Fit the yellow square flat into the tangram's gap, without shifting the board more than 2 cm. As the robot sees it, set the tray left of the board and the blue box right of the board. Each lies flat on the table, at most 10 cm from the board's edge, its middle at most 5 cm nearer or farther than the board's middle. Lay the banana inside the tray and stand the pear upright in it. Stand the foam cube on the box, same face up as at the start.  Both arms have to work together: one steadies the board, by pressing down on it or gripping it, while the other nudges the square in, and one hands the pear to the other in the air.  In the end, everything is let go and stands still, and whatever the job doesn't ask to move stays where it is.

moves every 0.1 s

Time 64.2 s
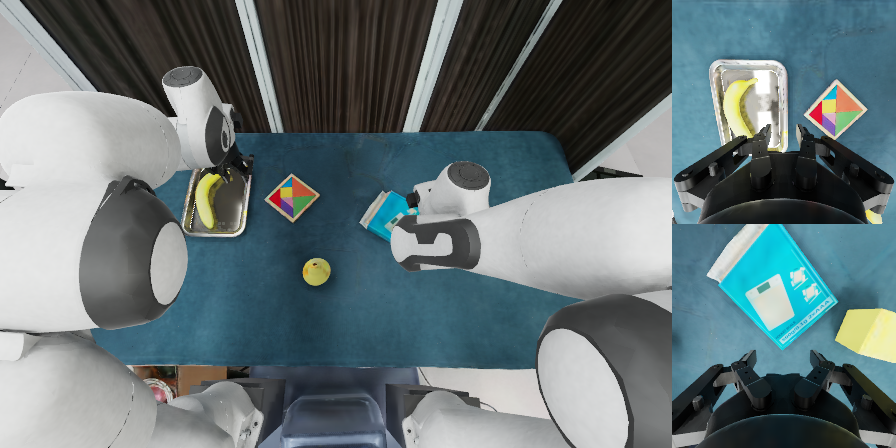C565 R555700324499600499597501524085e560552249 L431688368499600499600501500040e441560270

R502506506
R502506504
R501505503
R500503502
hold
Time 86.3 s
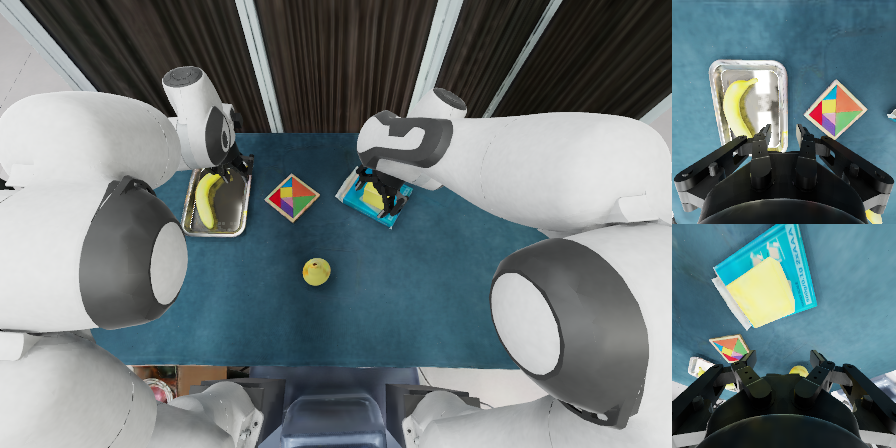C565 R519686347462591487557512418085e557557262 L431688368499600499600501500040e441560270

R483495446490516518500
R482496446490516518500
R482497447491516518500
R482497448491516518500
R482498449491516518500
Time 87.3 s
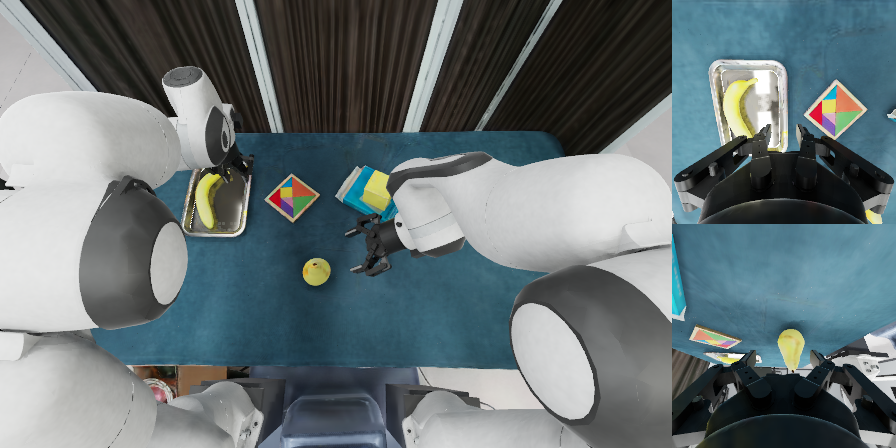C565 R506693316424565492511501401085e558555256 L431688368499600499600501500040e441560270

R485501479498508510500
R485503487500505508500
R483504490501504507500
R484506491501503507500
R486508493501502505500
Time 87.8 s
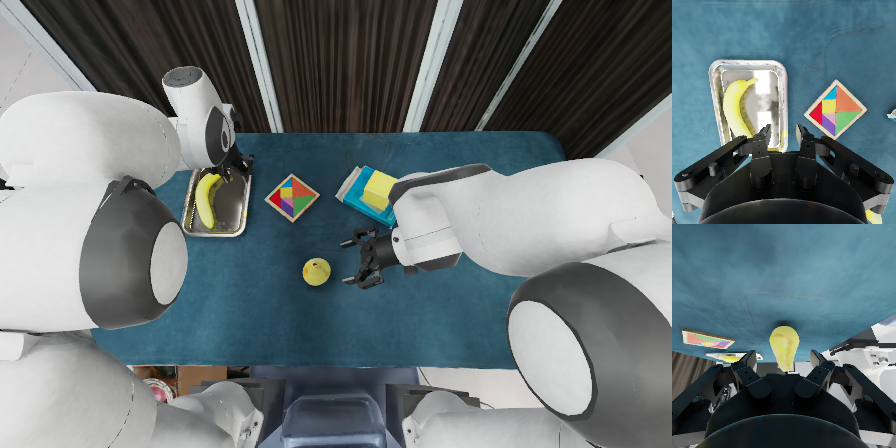C565 R502696311420560495504498400085e558555257 L431688368499600499600501500040e441560270

R488508496502501504500
R489507498502500503500
R489507500503500503500
R489507502503501502500
R488507503503501502500
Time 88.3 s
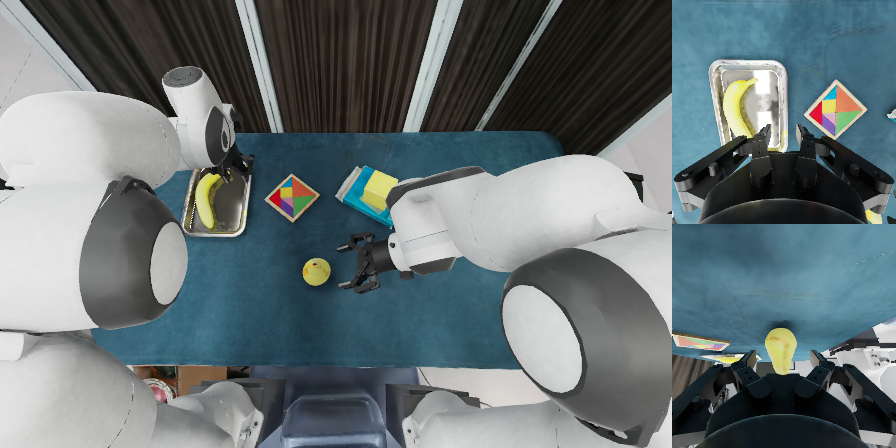C565 R500698309419559495504497400085e558557260 L431688368499600499600501500040e441560270

R489506504503500502500
R491504504503500502500
R492502504503500502500
R494501504503501501500
R494501504504501501500
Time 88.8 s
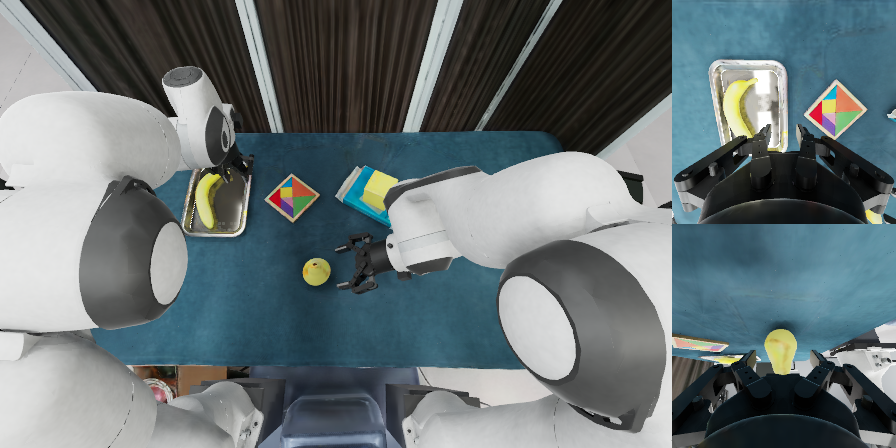C565 R499700309419558495504497400085e558558262 L431688368499600499600501500040e441560270

R494500504504501501500
R495500502
R497501501
hold
hold
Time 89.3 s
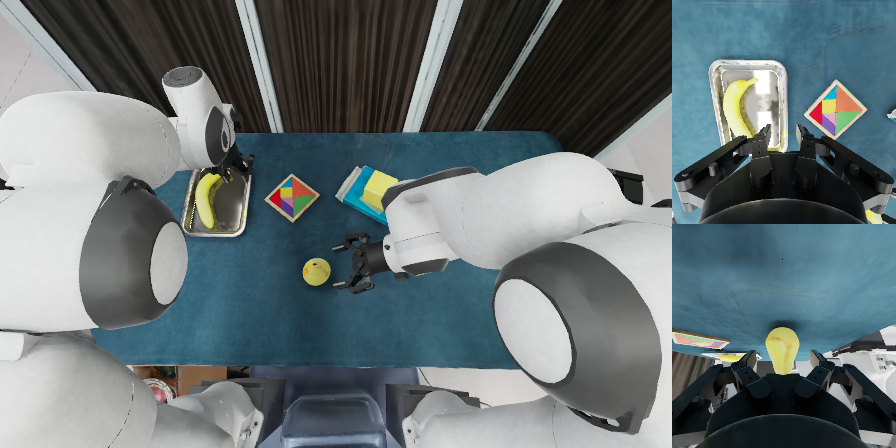C565 R497700310419558497504500400085e557558262 L431688368499600499600501500040e441560270

R502501501
hold
hold
hold
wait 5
R493505500
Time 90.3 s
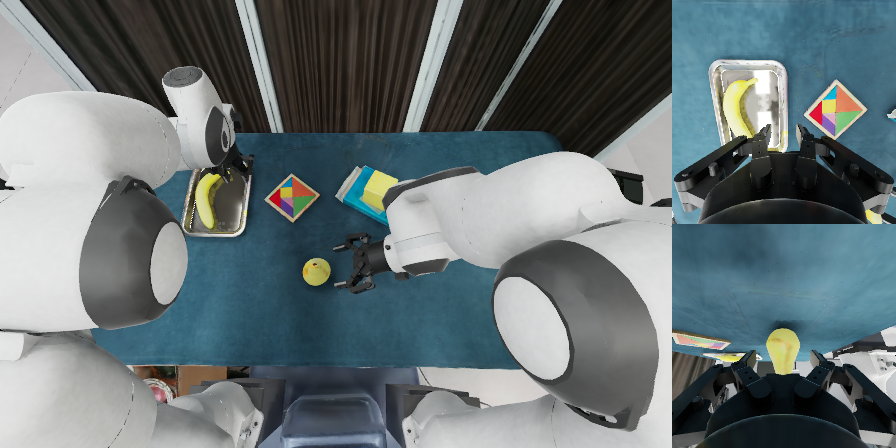C565 R497700310419558498503500400085e557558263 L431688368499600499600501500040e441560270

R485511500
R478516499
R476520498
R478519498
R481516500
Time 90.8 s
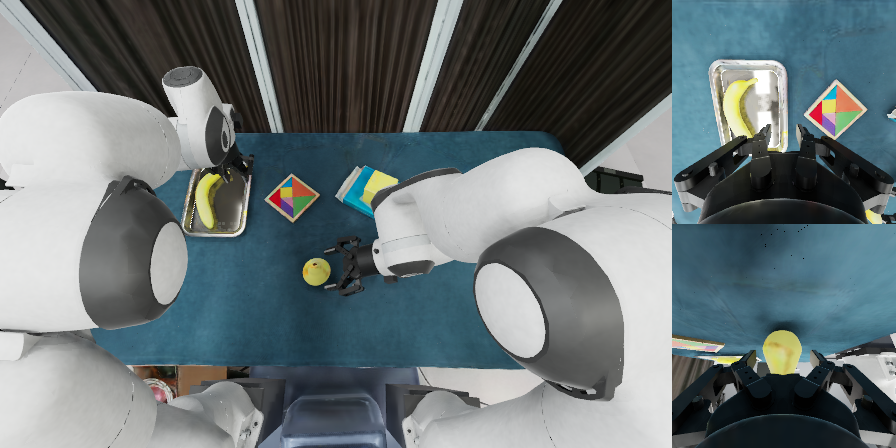C565 R490705309418557498503500400085e555561268 L431688368499600499600501500040e441560270

R485513501
R488510502
R489508502
R492505501
R492505501
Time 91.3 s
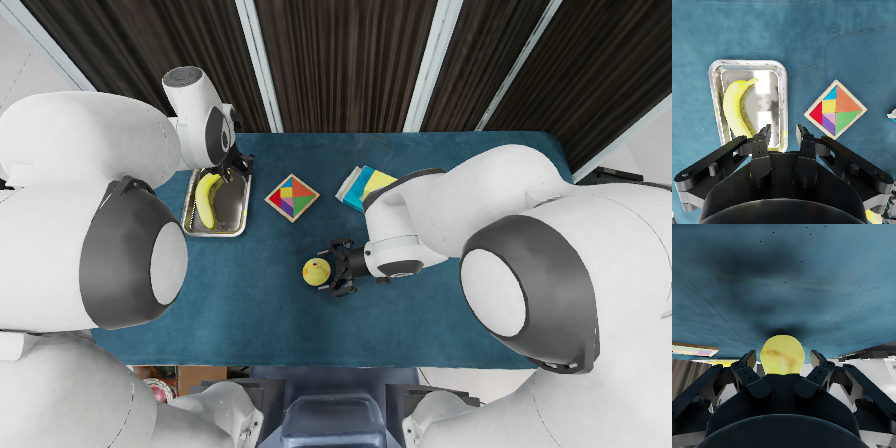C565 R487708309418557497503500400085e553564272 L431688368499600499600501500040e441560270

R492505500
R491505500
R492504500
R494502500
R496501501
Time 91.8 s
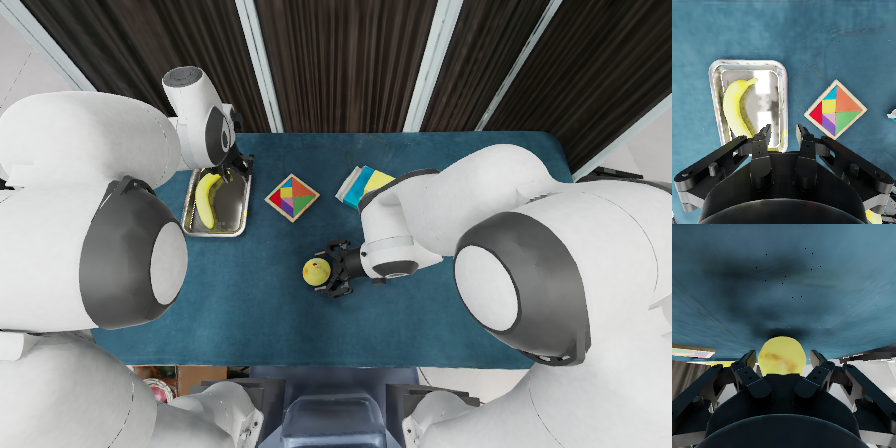C565 R484710309418557497503500400085e553565273 L431688368499600499600501500040e441560270

R498500501
hold
hold
R499499500500499500460
R499499500500500500460
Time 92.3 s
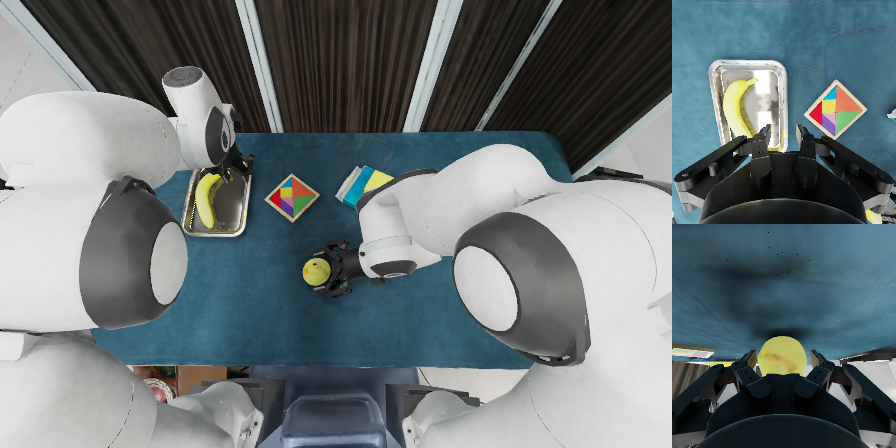C565 R484710309418558497504500400076e552565273 L431688368499600499600501500040e441560270

R500499501500500500460
R502500501500500500460
R503500500499500500460
R503500500499500500460
R502500500499500500460
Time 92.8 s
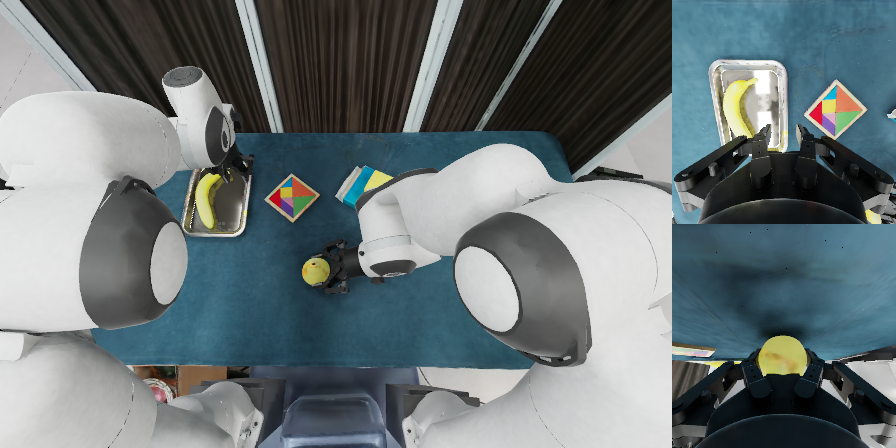C565 R484709310418558497504501400065e553565273 L431688368499600499600501500040e441560270

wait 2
R500500498
R500500498
R500500498
R500500498
hold
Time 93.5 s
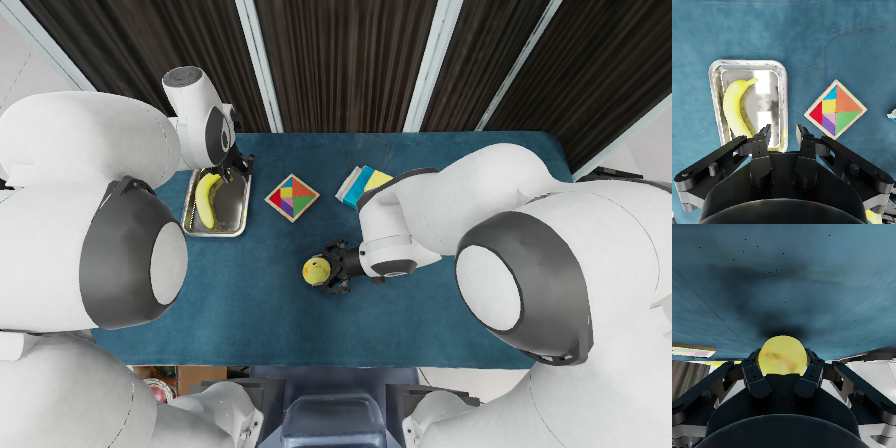C565 R484709310418558497504500400065e553565273 L431688368499600499600501500040e441560270

hold
R500492499 L507495494500503500500
R500484499 L513490488500506500500
R496474504 L523483479500510500507
R493464510 L529476472500512500507
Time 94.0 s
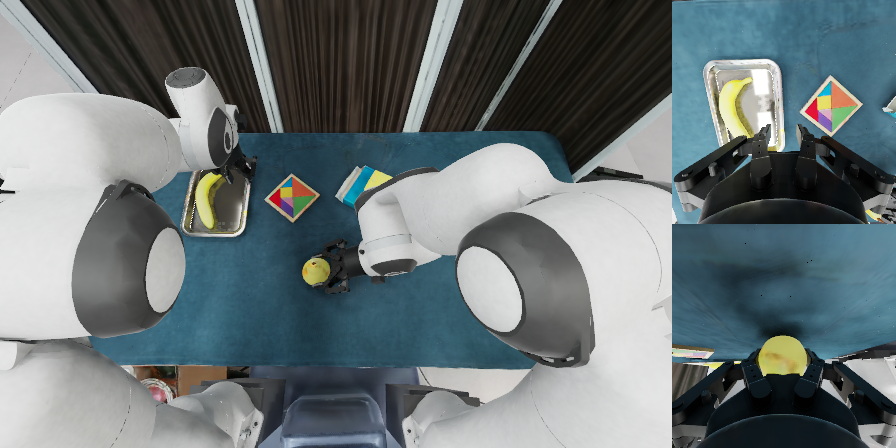C565 R484708310419558495504498400065e553565272 L435686366500600499600500495043e441559267

R491457515 L531472468500514501506
R487456522 L530469465500515502505
R483458527 L528469463500515502505
R480462530 L528470462500516502505
R484472523 L518477470500512502500
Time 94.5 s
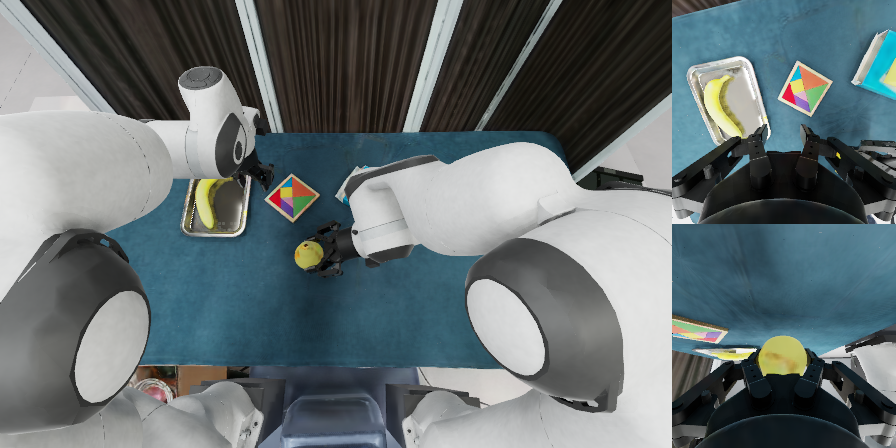C565 R479697318419558496504499400065e552561266 L448677356502600500598499478051e440553255

R483477522 L518478471500512502504
R482479522 L519477470499513503500
R479478524 L523476468499515503500
R481482520 L518479474500512503500
R483485517 L519478473500512503505
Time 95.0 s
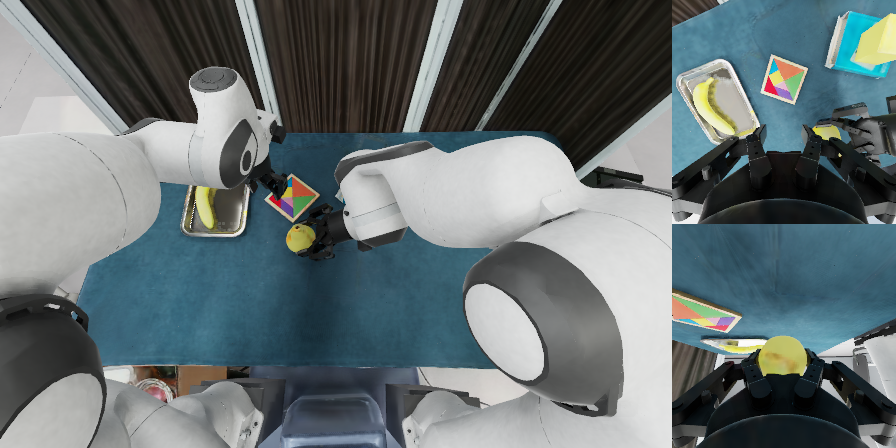C565 R474691326418557496504499400065e552560266 L458670347502600500593498464055e438549245

R486489513 L518477472500512503505
R487490513 L521475469500514503505
R489493510 L516479475500511503500
R490495508 L515480475501511503505
R492497504 L512483477501510504500
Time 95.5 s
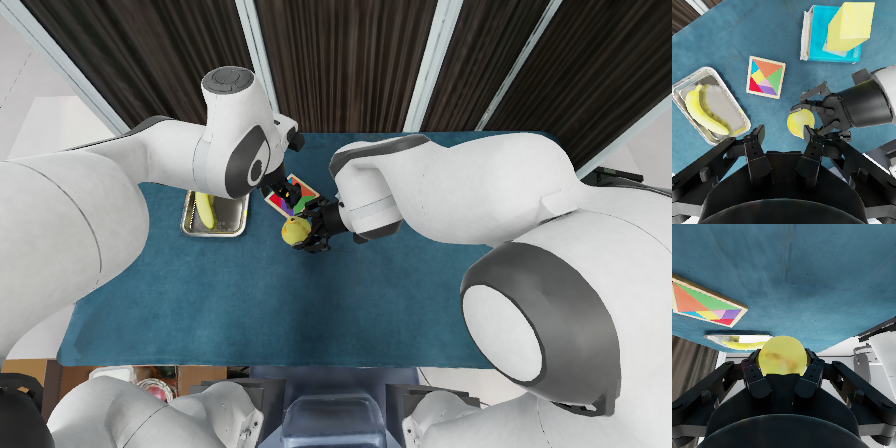C565 R472688330418557496504499400065e551561266 L467663338503600500587497451063e436548236

R493498502 L510485479500509504500
R494498502 L509487481500508504500
R494498502 L507488484500507504500
R495498502 L504490487501506504500
R497498502 L500493490501504504500
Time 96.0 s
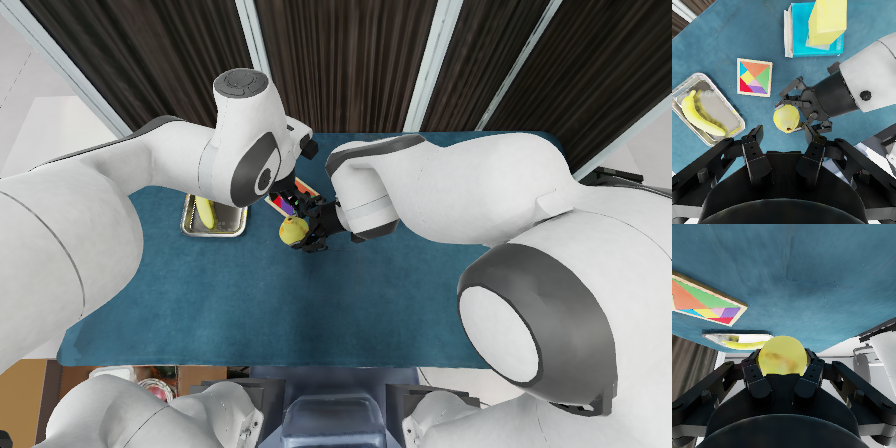C565 R470688330418558496504499400065e550561266 L472659333502600499583498444065e434547231

R499499502 L498497492501504504500
R501499502 L497500493501504504500
R502499501 L498503493501504503500
L499504493501504503500
L499504494501504503500
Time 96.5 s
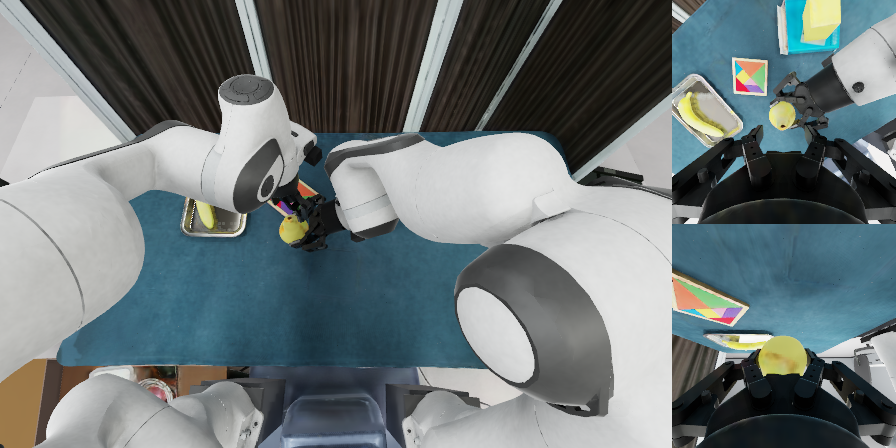C565 R471688330419558497504500400065e550561266 L473661330502600499581498442065e434547230

L499502496501503503500
L498500499502503503500
L497498500502502503500
L496498501502501503500
L496498501502501503500
